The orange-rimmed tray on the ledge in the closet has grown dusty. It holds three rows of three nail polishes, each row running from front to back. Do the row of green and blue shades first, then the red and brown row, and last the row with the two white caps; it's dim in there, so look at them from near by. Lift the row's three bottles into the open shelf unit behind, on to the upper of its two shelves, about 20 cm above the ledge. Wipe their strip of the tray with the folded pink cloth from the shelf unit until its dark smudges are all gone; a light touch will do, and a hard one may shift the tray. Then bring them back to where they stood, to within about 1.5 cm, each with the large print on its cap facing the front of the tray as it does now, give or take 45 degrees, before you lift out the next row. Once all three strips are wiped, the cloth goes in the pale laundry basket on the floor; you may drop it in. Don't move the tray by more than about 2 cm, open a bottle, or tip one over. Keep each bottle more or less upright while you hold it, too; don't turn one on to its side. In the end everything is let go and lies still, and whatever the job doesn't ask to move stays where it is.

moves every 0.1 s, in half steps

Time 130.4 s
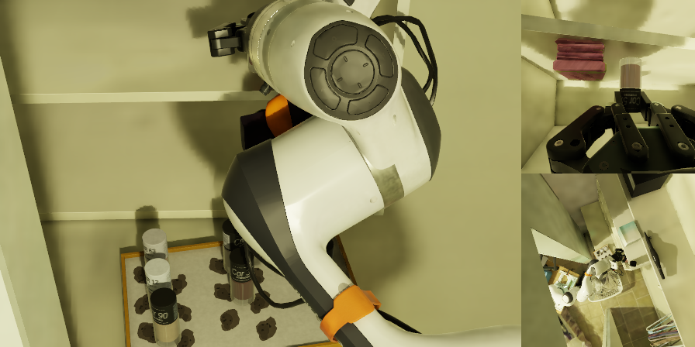C539 R498614454480538590403503478026e549651302

R496512501
R496510501499502506490
R496510501501502506521
R495510503501502506521
R497508504501502504521
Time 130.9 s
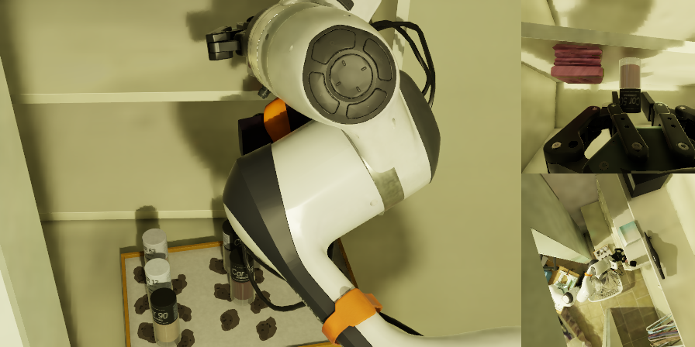C539 R498615454480538590402501478038e550652302

R499504504502500502513
R499500504502500502505
R499498504
R500496502
R500496502
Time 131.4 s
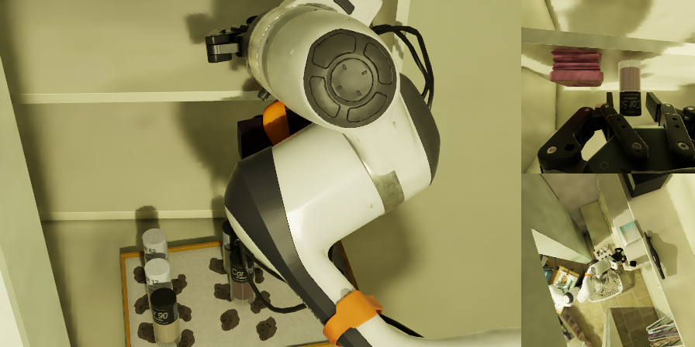C539 R498616454480538590402500478047e550652303

hold
hold
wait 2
R502498486
R504498472
R512498445
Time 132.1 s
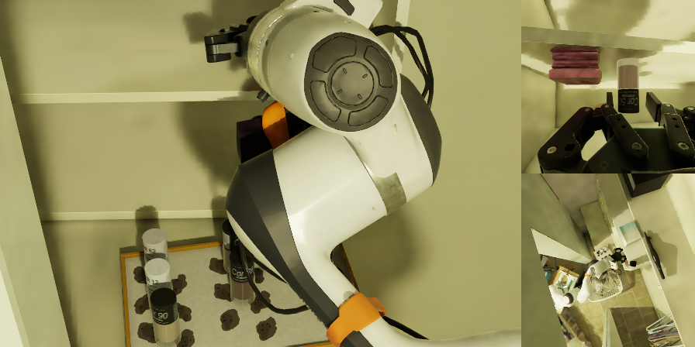C539 R498615453479537591402499478047e553652302

R521498422
R520502428
R519512418
R515522409497502495500
R512528401497504495500
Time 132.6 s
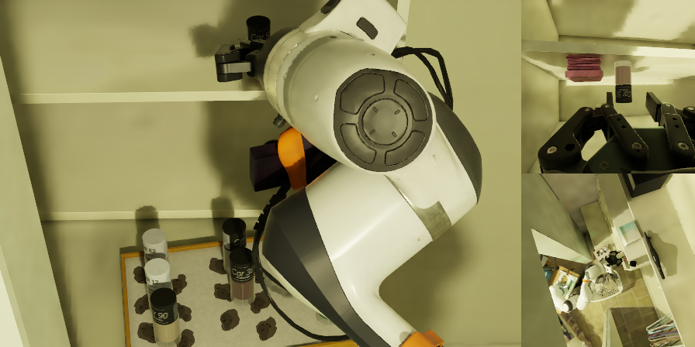C539 R500613441477534591403498477047e570651296

R508540396497506494500
R506550396497506494500
R502556401497506494500
R499564405497506495500
R496568409499508496500
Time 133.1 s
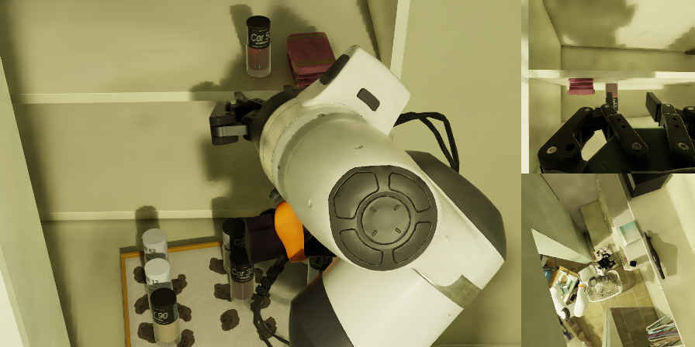C539 R499620424478534592403499477047e584650287

R494568414499508496500
R494568414499508496500
R494566414499508496500
R497562417500508498500
R499566421500508498500
